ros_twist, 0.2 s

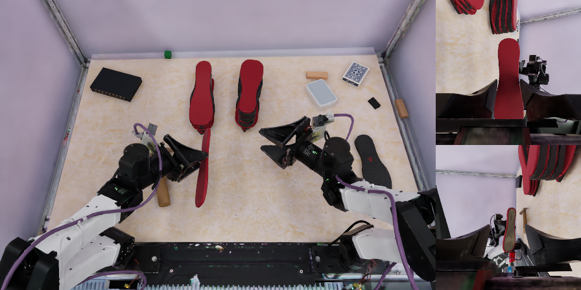R 279 -86 186, 70 71 -8, 0 -11 -99, 87. L 235 98 157, 65 -69 -33, 6 -39 92, 55. Camera -165 15 956, 49 3 -87, 1 -100 -3

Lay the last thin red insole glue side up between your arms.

right_twist: {linear: {x: -0.002, y: 0.097, z: 0.006}, angular: {x: 0.05, y: 0.02, z: 0.00}}
right_gripper: {position: 0.088}
left_twist: {linear: {x: -0.022, y: -0.208, z: 0.038}, angular: {x: -0.55, y: 0.00, z: -0.12}}
left_gripper: {position: 0.030}
